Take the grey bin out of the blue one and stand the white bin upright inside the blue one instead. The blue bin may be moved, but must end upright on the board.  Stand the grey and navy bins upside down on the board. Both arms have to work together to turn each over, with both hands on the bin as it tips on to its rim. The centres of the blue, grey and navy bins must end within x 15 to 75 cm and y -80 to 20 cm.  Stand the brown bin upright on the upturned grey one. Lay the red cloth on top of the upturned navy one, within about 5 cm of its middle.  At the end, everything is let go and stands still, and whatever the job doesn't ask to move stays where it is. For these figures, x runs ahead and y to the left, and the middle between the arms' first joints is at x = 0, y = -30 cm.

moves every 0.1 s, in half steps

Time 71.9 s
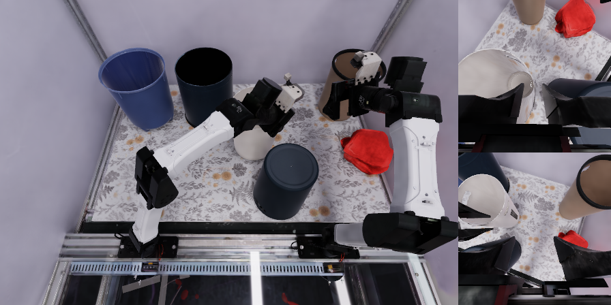C560 R579634370471560574594502535090 L540654368565560547553508416042

L500502500499500502460
L500502500499500502460
L500502500499502502471
hold
hold
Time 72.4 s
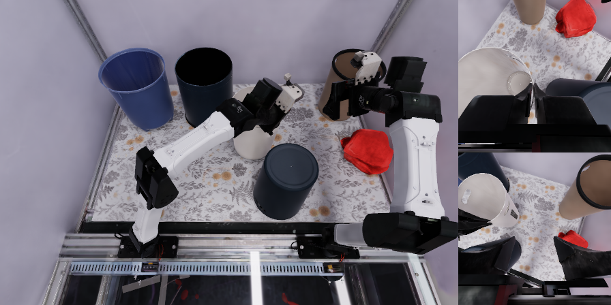C560 R579634370471560574594502535090 L540654368564560547553509416005

hold
hold
hold
hold
hold
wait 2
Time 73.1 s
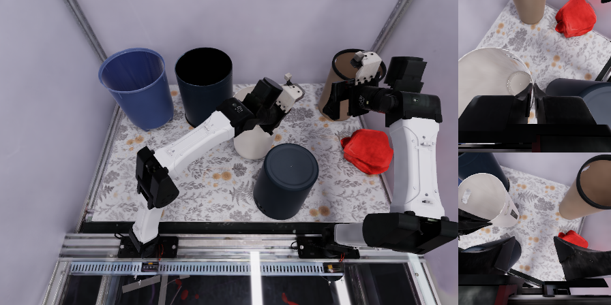C560 R579634370471560574594502535090 L540654368564560547553509416005

L501494498
L501490498
L500480500
L500474500
L498458499
